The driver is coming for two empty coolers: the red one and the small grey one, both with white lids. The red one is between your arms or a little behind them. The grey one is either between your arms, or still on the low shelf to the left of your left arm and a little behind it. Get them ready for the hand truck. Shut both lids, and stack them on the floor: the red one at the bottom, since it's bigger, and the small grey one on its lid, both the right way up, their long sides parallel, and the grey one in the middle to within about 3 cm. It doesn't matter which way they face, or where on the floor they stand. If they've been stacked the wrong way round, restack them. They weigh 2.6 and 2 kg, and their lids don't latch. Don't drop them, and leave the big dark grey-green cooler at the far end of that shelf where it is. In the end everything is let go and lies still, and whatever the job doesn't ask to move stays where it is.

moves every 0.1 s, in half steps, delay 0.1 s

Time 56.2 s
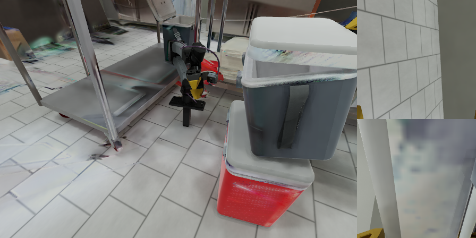C538 R596528365401504510504600499034 L518600417497536407477409466061

R514570504508506497490
R507572503508508497490
R505572504508508497490
R503572504508508497490
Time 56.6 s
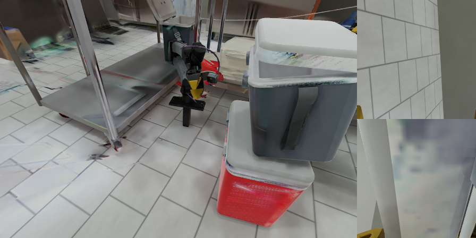C538 R600530364400502509502600500034 L518600417497536407477409466061

R503574504508508497490
R503576504508508497490
R498574504507508494490
R493572506507508494490
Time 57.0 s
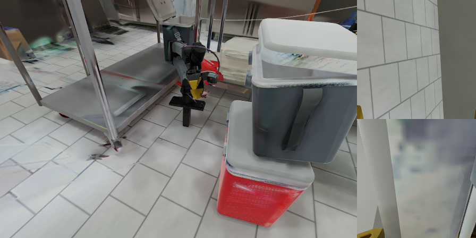C538 R602531364400500509500600501034 L518600417497536407477409466061

R490570507507508494490
R490570507507508494490
R490570507505508494490
R490568507506508492490
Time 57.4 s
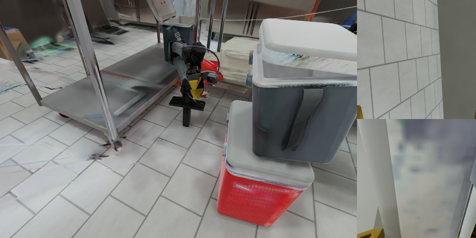C538 R603531364400499509499600501034 L518600417497536407477409466061

R489566506506506492490
R488562503508506493490
R489554499507504494490
R490546498507502494490
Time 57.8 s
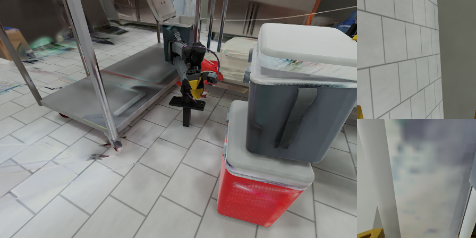C538 R603534365401500511500600500035 L518600417497536407477409466061

R491536496509502495490
R492524494508500497490
R494516493508498497490
R497510492508498497490
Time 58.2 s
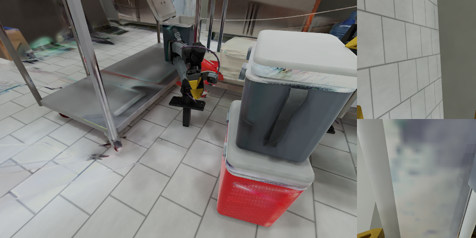C538 R602538366401501513501600500035 L518600417497536407477409466061

R499506493508498497490
R500504491508498497490
R500504491507498499490
R500502491507498499490
